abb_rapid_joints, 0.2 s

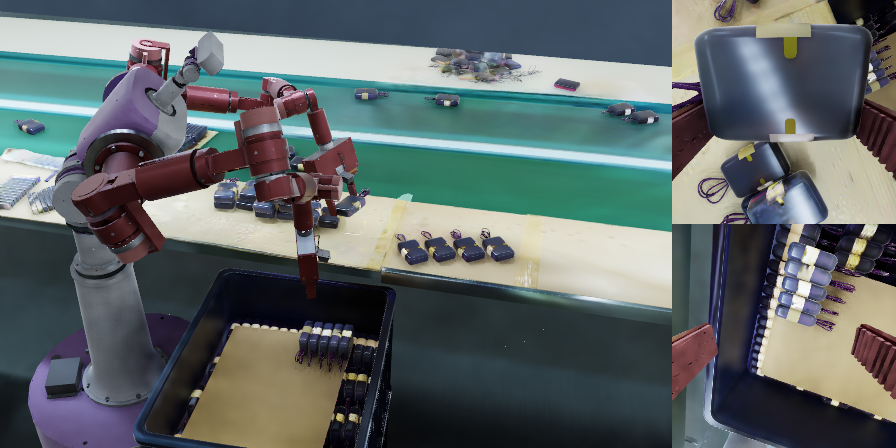R joints 68 70 -36 -102 105 52 75, 397 -198 37, 7 12 -99, -4 -99 -12, 92. L joints -33 84 -17 -92 -65 89 -36, 513 20 110, 25 -26 -93, -70 -71 1, 87. Camera 266 -1612 1173, 11 82 -56, 99 -14 0
T_ROB_R: MoveAbsJ [68.3,70.2,-36.1,-102.3,105.4,52.1,74.8], vmax, fine, tool0;
T_ROB_R: g_MoveTo 92.0;
T_ROB_L: MoveAbsJ [-32.8,84.2,-17.0,-92.0,-64.8,88.6,-36.4], vmax, fine, tool0;
T_ROB_L: g_MoveTo 86.5;

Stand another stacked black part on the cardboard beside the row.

T_ROB_R: MoveAbsJ [71.0,57.7,-32.9,-107.3,105.6,47.8,50.4], vmax, fine, tool0;
T_ROB_L: MoveAbsJ [-29.6,82.1,-18.5,-94.4,-66.4,78.7,-18.2], vmax, fine, tool0;
T_ROB_L: g_MoveTo 45.2;
